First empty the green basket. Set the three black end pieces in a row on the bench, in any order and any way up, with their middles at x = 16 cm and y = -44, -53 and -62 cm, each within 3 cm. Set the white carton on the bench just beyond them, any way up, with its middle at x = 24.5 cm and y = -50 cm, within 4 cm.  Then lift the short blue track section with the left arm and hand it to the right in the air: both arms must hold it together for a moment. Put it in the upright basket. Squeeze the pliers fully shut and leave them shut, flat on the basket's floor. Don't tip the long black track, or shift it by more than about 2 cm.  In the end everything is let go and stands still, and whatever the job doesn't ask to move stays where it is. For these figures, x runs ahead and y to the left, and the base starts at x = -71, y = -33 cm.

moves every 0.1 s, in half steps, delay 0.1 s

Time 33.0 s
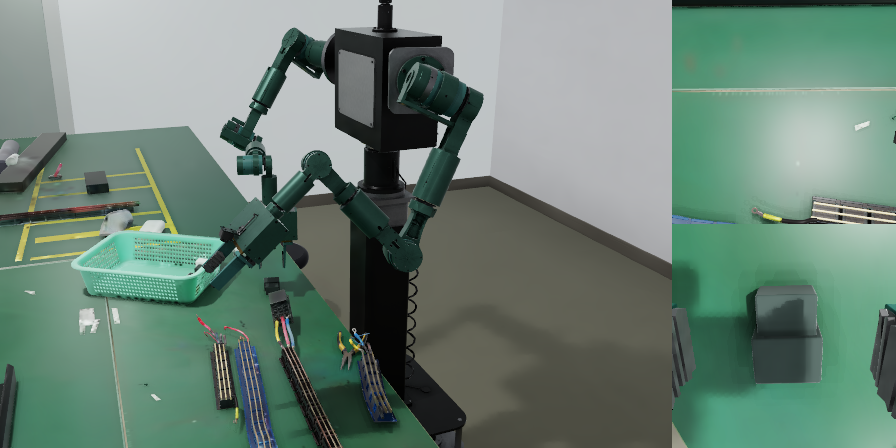C520 R454702718500600501400500491061e434626784 L437641565431567474467502594080e537641593 E500550

hold
R496498499e502502501
R490494494498502499500e503504503
R478490491496504499500e505508508
R463486490494504498500e508512512
R450482491494506498500e509514514
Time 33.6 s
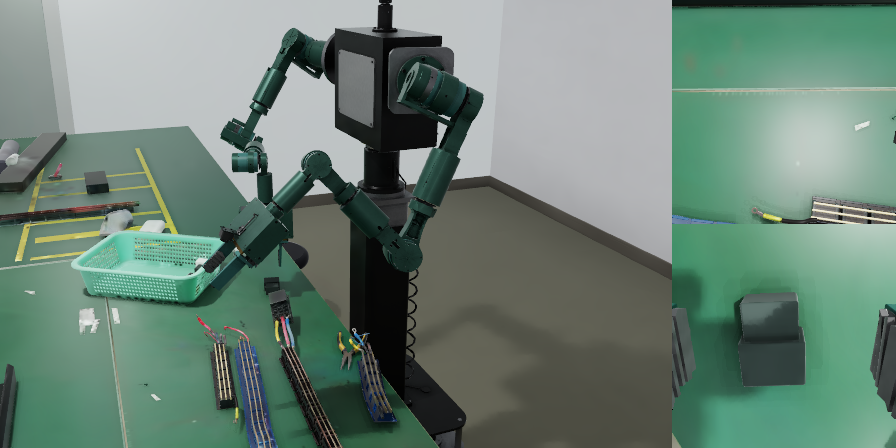C520 R449699716501600498400501494061e435627785 L437641565431567474467502594080e537641593 E500550

R436482499494508498500e511516517
R424484509496510499500e512518520
R415486521498514499500e512518520
R407488535498514499500e510518523
